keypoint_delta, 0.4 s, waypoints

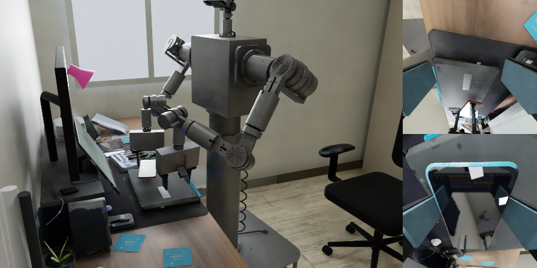R -242 678 1478, 0 100 -8, 100 1 9, 78. L -92 617 1174, -8 98 16, -86 1 -52, 82. Base. Camera 766, 0 34 94, 100 0 0

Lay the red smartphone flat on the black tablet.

R460505609515499529474499471 L509498483501500498501500499 B500500500
